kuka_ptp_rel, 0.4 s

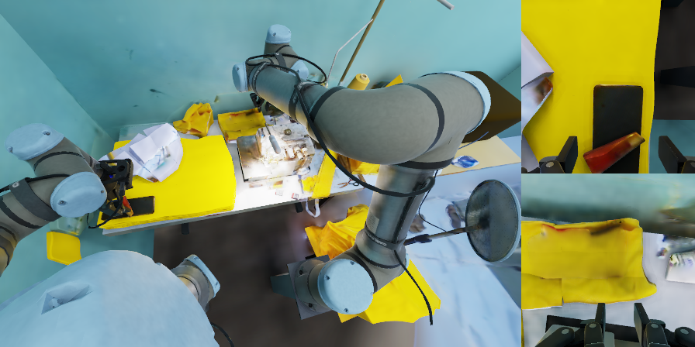R joints -76 -120 -80 -65 91 5, 715 -214 152, 10 2 -99, 14 -99 -1, 32. L joints -57 -82 -132 -58 87 122, 380 320 116, 0 -8 -100, -100 -1 1, 80. Camera 69 4 740, 46 -19 -86, -22 -97 10

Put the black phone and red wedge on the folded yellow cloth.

R: GRIP(31.6)
L: PTP_REL {A1 0.16, A2 0.01, A3 -0.24, A4 0.26, A5 -0.01, A6 0.31}
L: GRIP(80.8)
